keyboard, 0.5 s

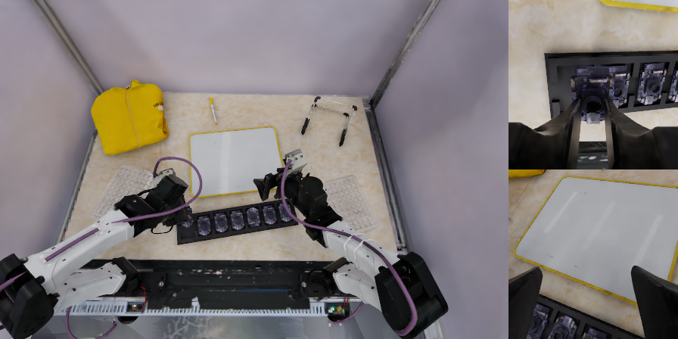R 59 773 384, -57 21 79, 82 24 53, 87. L -204 846 277, 11 89 45, 95 -23 21, 22. Camera 931, 2 89 46, 100 -2 0

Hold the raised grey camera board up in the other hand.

R> a70 f26 w10 i8 q27 j2 L> d35 r39 w80 k5 e10 l18 x22
